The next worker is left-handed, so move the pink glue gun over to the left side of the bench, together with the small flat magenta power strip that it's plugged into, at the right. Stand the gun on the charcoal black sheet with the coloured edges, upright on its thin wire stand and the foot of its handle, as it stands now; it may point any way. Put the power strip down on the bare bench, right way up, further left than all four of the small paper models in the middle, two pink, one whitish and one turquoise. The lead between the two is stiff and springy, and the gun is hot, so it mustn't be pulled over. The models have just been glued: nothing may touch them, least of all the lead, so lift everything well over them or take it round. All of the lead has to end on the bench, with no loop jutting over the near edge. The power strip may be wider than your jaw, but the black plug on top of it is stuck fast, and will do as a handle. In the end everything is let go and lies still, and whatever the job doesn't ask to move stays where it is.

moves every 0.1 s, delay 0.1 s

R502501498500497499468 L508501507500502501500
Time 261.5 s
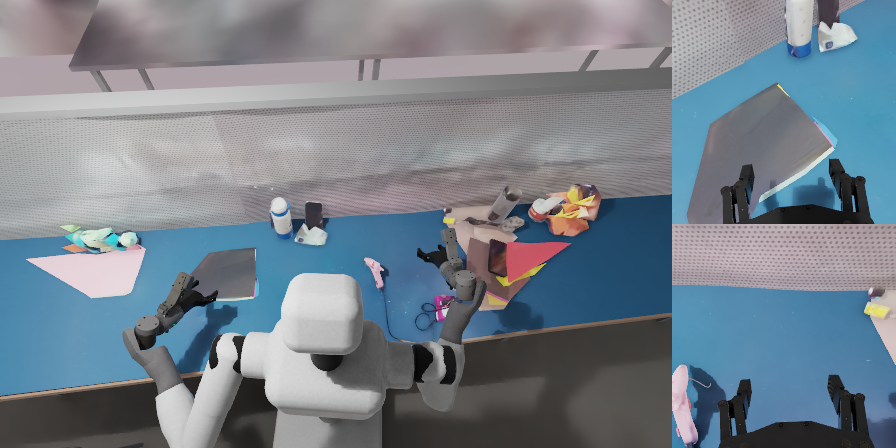C558 R590798409482558580598502521073e579788285 L397797371535557574589503455072e416771254

R504503496499495499468 L515502514500505502500
R509506492498492497479 L529503526501509504500e479494508
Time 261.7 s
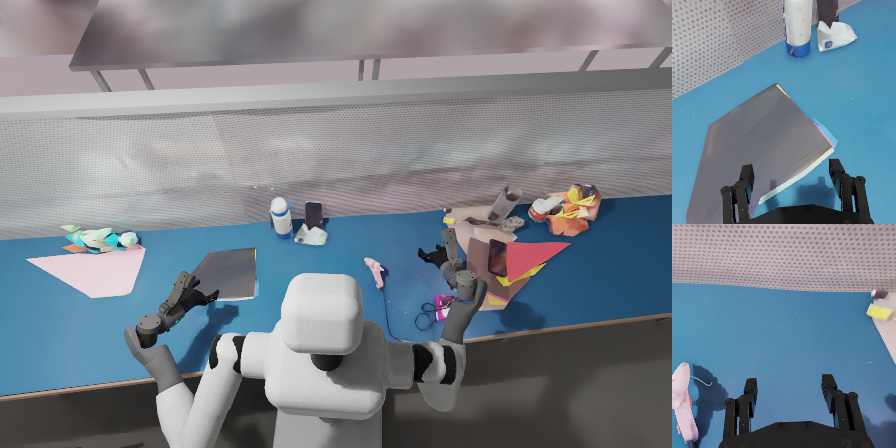C558 R590798408479558578597501525045e581787284 L400798373536557573588505453072e413771256

R511507489498489496495 L538505534502511506500e473494515
R513508488497489496500 L544507534501514506500
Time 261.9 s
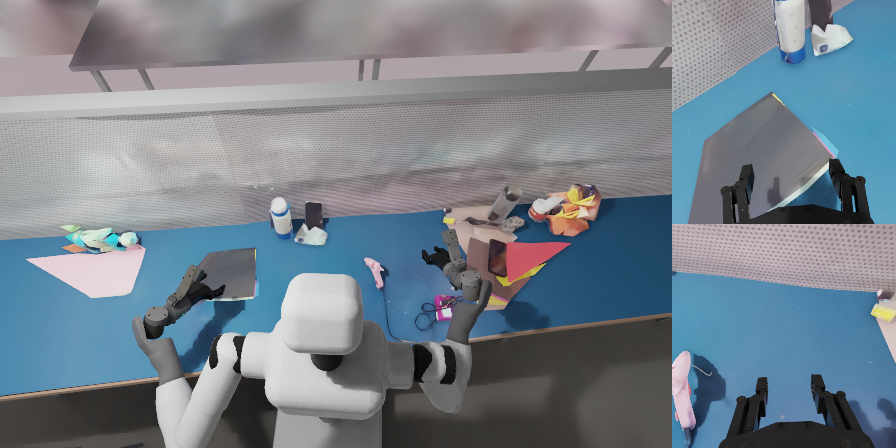C558 R591799406474560576594499533041e586785283 L407799380539558571584509447072e409770259

R513508489497489496500 L543506536501514506500
R513507490498489496500 L542505538501513506500
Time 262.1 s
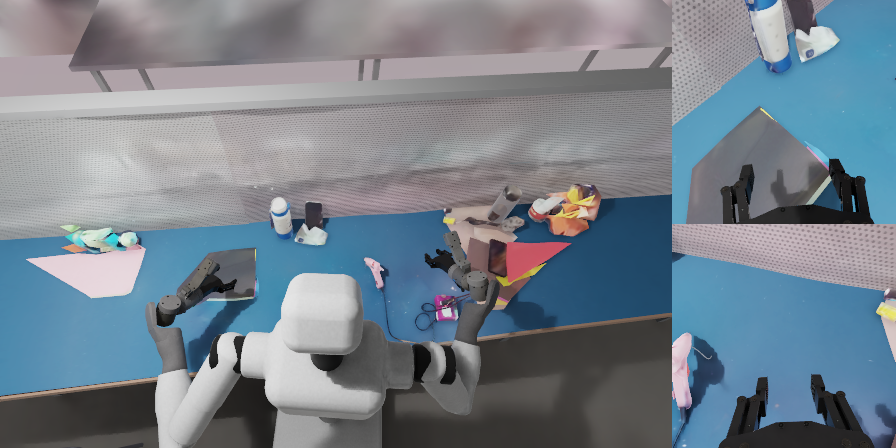C558 R593801403469562572591497541041e591783282 L415800387543560568578513439072e403771265

R513507489498489497500 L543505537502513505500
R512508489497489497500 L543505536502513506500
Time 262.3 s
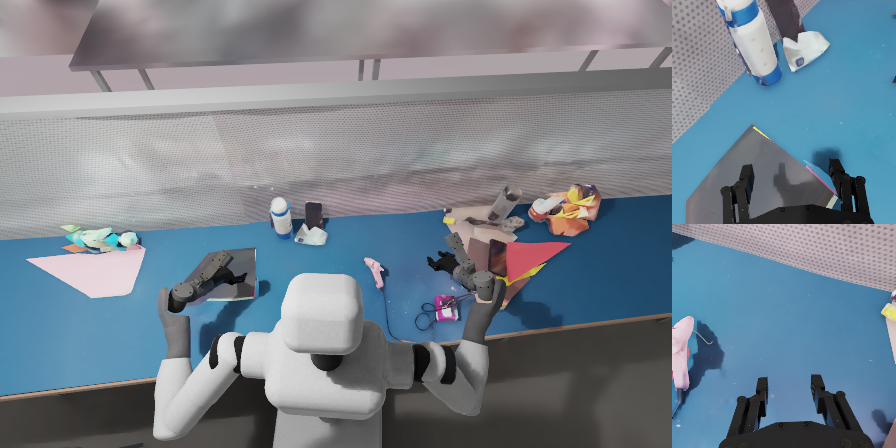C558 R595802401464563568587496549041e596780282 L424802395546561565572517432072e399771273

R512508489497489496500e531476496 L543505535501513506500
R511507490498488496500e533472496 L545504533502515507500
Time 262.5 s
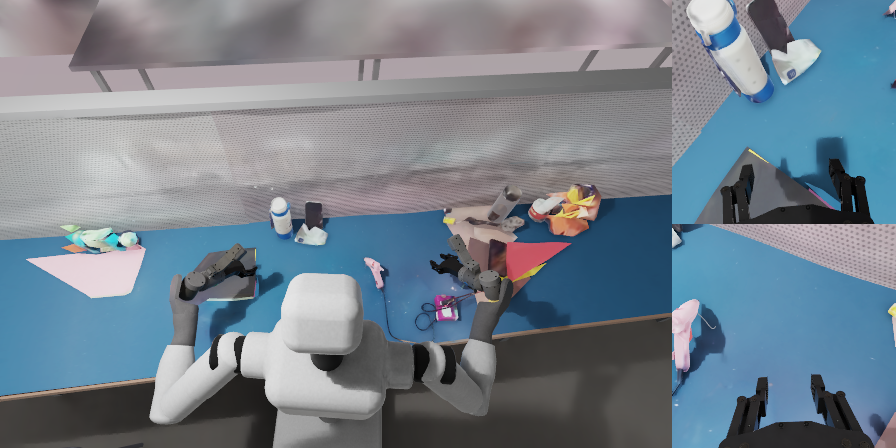C558 R597803399460565565582495556041e602776281 L433803402550562560564521426072e395772283

R513510488497488495500 L546505532502515508500
R512509488496489496500 L548505528502516508500
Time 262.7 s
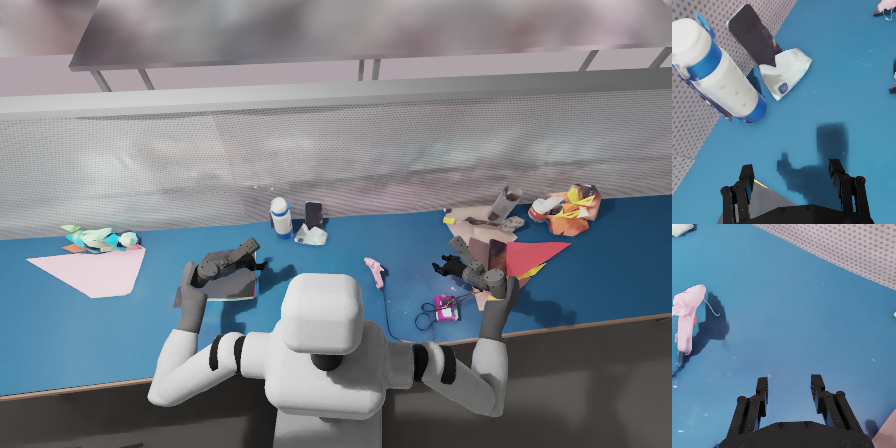C558 R599805397456568559577493564041e607771281 L443804408552565556555525420072e392772293

R511508489497489497500e524474503 L548504526502517508500
R511506490498488497500e525471503 L548504521502517508500
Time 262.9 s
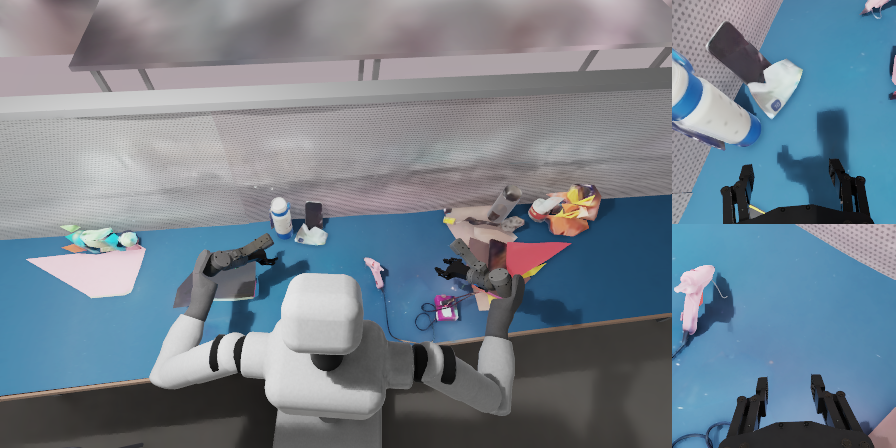C558 R600806395453569556572494569041e610768282 L450806412554566552546528416072e392772301

R514510488497488495500 L548503517502517508500
R512509488497488496500 L547503512502517507500
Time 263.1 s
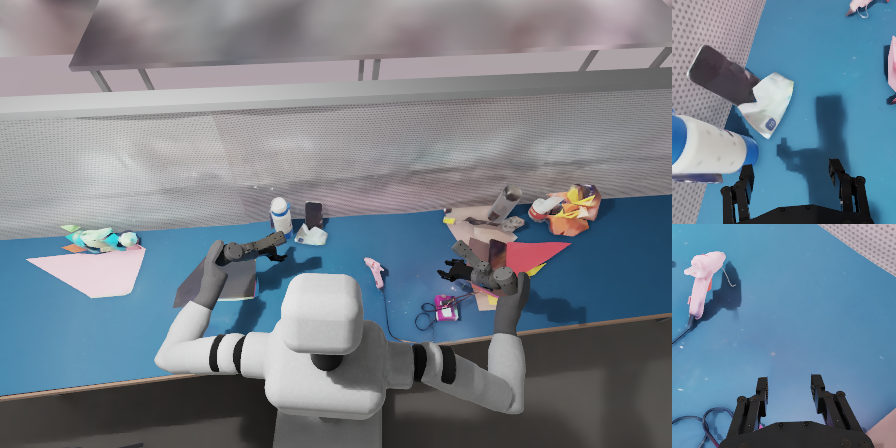C558 R603808392450572548564493577041e615761283 L462807416556570544530532410072e394772313

R511507489497488496500e517474509 L545502510502516507500
R512506490498488496500e518471510 L544503506502516507500
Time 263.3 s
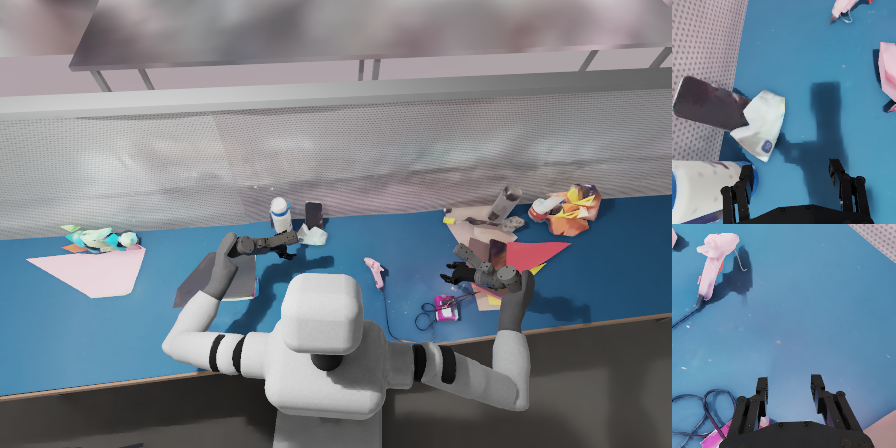C558 R605809389447573542556493582041e619757285 L471808418557573539518535408072e397772321

R514508489497488495500 L544502503502517508500
R512508489497489496500 L543503500502517508500
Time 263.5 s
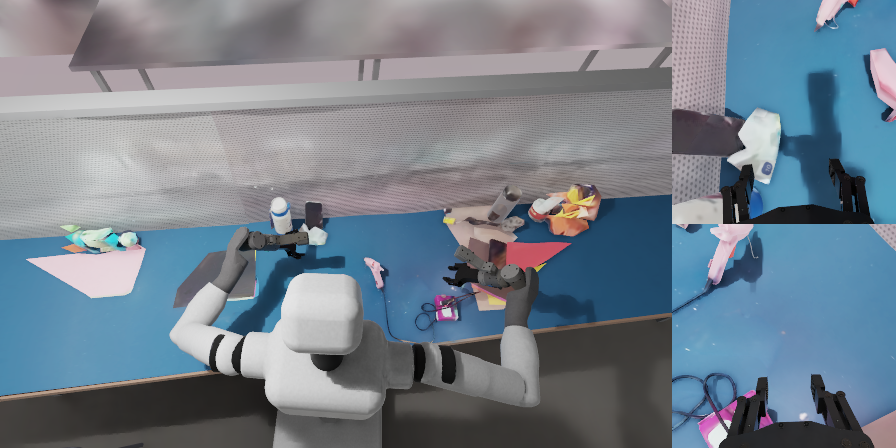C558 R607811387446576536548493587041e621753287 L479809418557576533505537407072e401772328

R511505492498489496500 L543502498502517508500
R511505491498488497500e509481514 L542503496502517508500e515487534
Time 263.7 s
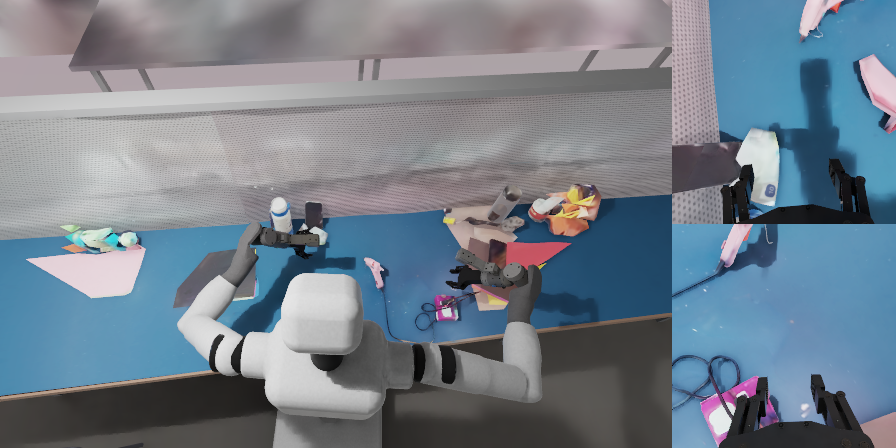C558 R609812384445578530540494591041e622750289 L488810417556579527491538408072e405771335

R511505492499488497500e509479514 L542503496502517508500e516484534
R515506490498489495500 L540504496502517509500
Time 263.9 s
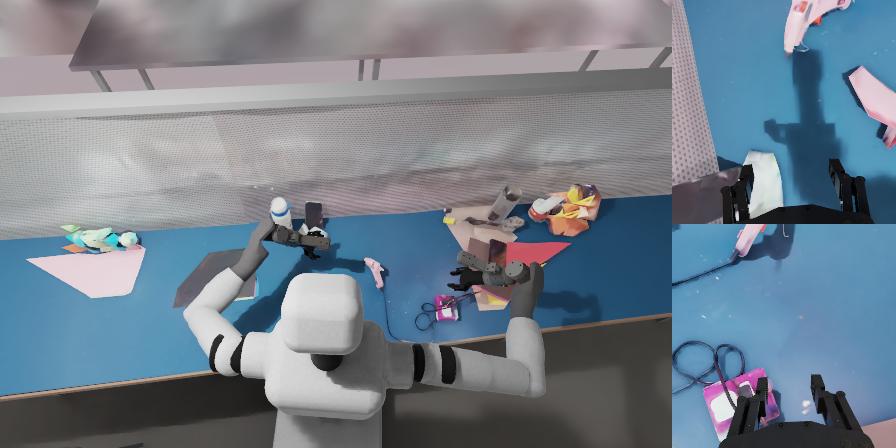C558 R610813383444579525533494594041e624748292 L494811416555581523481538410072e408769340

R511506490498489496500 L542504495502517508500
R511505491498489496500 L542504495502517508500
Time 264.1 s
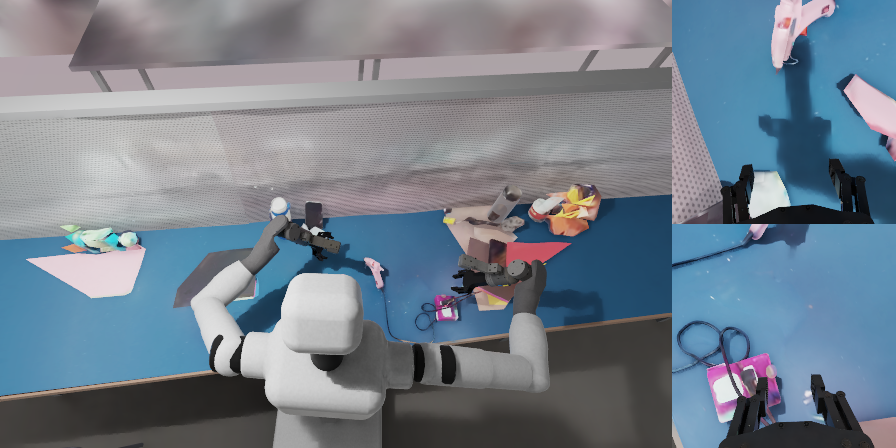C558 R613815380444581518523494597041e625744295 L505812415551584516464538415072e415767348

R512505490497488496500e506476519 L542505495502517508500e529480531
R513504491498488496500 L543505495502517508500e532477531
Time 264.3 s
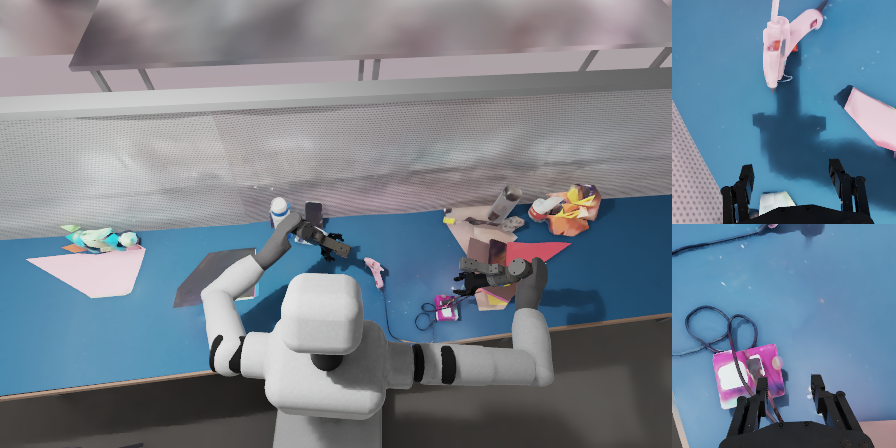C558 R615817377445583511514496599041e626739298 L514813413549587510452536420072e422764354

R514504492498489496500 L540506497503517509500
R512504492498488496500 L543509494502517509500
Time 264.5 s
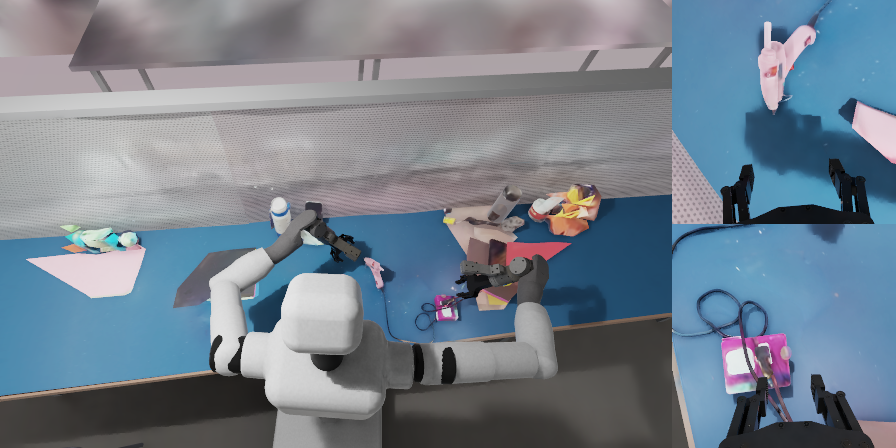C558 R617818376446584506507497600041e627736301 L520814413545589507443535425072e427761358

R513503492498488495500 L544512494502516509500
R510502494499491497500 L534511495502513507500e538479516
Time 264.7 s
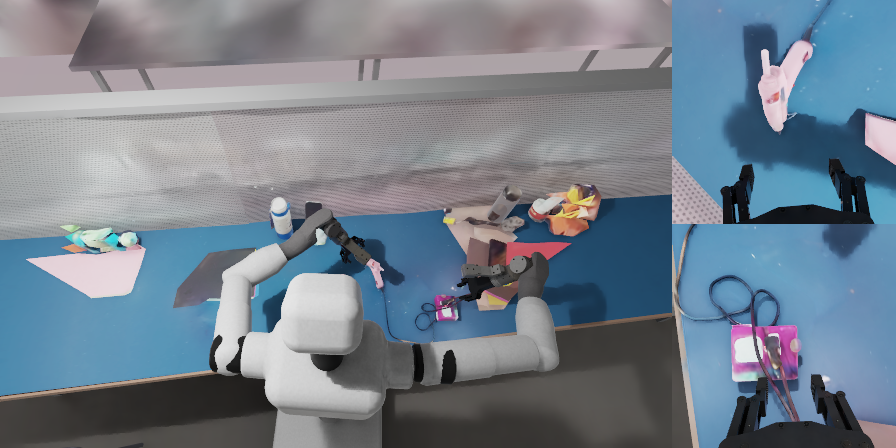C558 R619819373449586499496499600041e627733306 L532817411539592503430532436072e439757362

R507501497499493498500 L523508497501509505500e526478512
R504501499500497499500 L508504503502504504500
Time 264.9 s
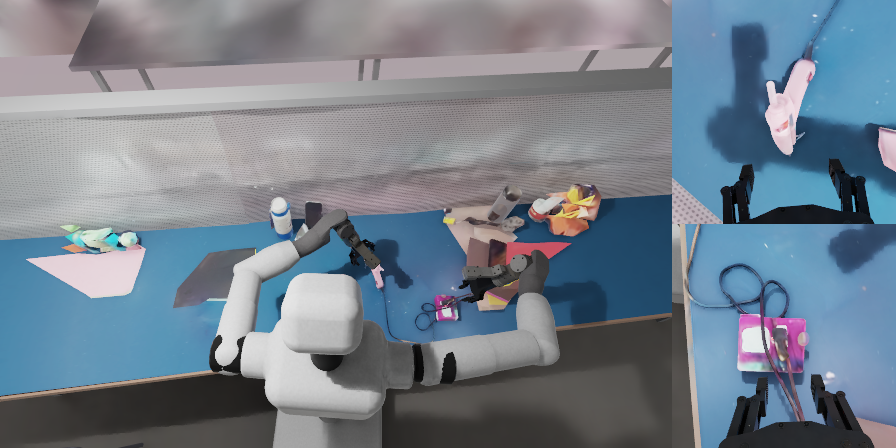C558 R621820371450586495491500600041e627731308 L537819410536593501425529441072e445754364

R502499501 L503501501
hold
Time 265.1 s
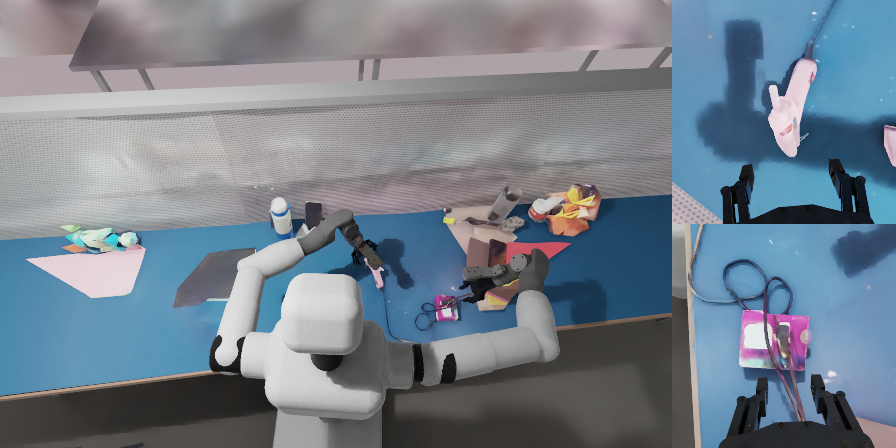C558 R621820372450586495491500600041e627730309 L537819410535594501424529442072e446752365

hold
hold
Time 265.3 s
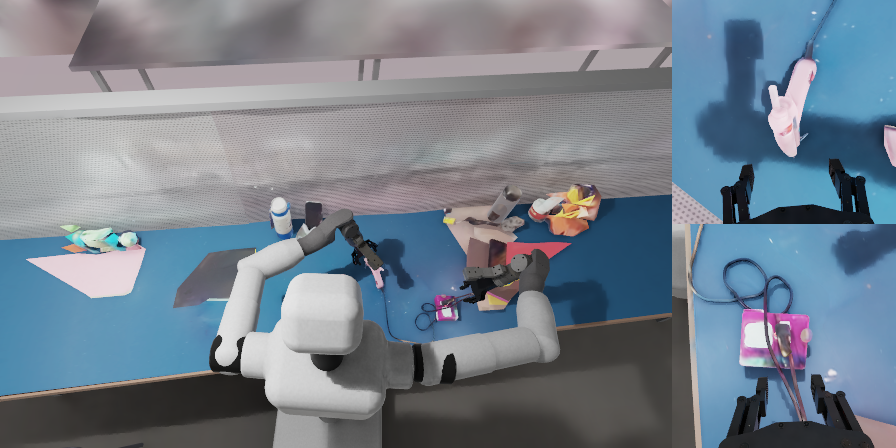C558 R621820372450586495491500600041e627730308 L537819410535594501424529442072e447752365

hold
R494504498500500499506 L503505499
R489509496500500499506 L507510497
R484517492 L511520494
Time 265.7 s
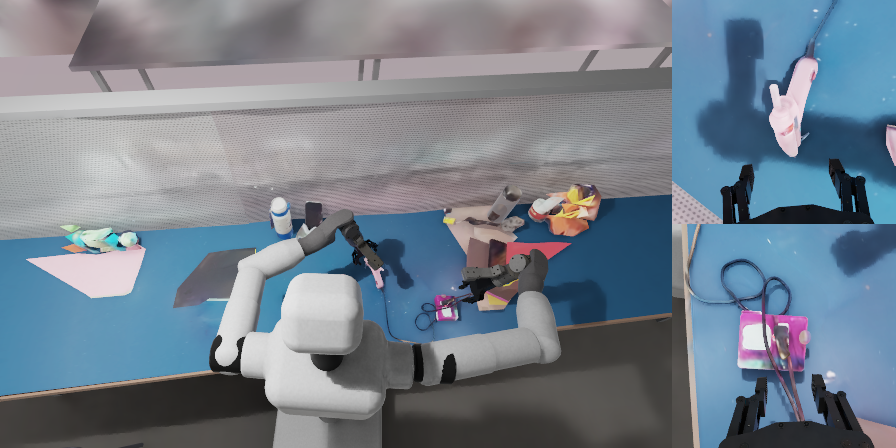C558 R619821372451587496491499600046e627730308 L539821410535594501424529442072e448753365

R482522490 L513526494e513500499
R484523491 L511527495e514499499
